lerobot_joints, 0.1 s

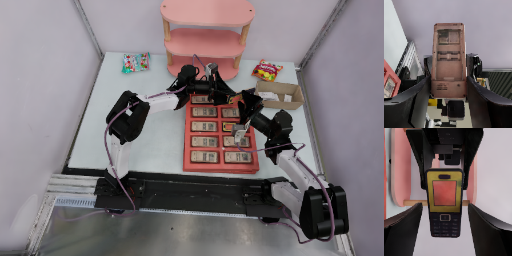R joints 10 56 21 34 -39 -90, 313 -164 249, 64 77 -1, 2 0 100, 65. L joints -36 118 79 37 53 -89, 327 -123 247, 2 -100 -1, 0 -1 100, 49. Camera -199 10 946, 47 1 -88, 6 -100 2
{"right_j1.pos": 10.4, "right_j2.pos": 56.3, "right_j3.pos": 21.2, "right_j4.pos": 33.9, "right_j5.pos": -39.1, "right_j6.pos": -89.7, "right_grip.pos": 75, "left_j1.pos": -36.1, "left_j2.pos": 117.8, "left_j3.pos": 78.9, "left_j4.pos": 37.0, "left_j5.pos": 53.0, "left_j6.pos": -88.6, "left_grip.pos": 56}

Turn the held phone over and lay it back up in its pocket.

{"right_j1.pos": 10.4, "right_j2.pos": 56.4, "right_j3.pos": 21.0, "right_j4.pos": 34.5, "right_j5.pos": -39.1, "right_j6.pos": -89.8, "right_grip.pos": 79, "left_j1.pos": -36.1, "left_j2.pos": 117.8, "left_j3.pos": 78.9, "left_j4.pos": 36.8, "left_j5.pos": 53.0, "left_j6.pos": -88.6, "left_grip.pos": 8}
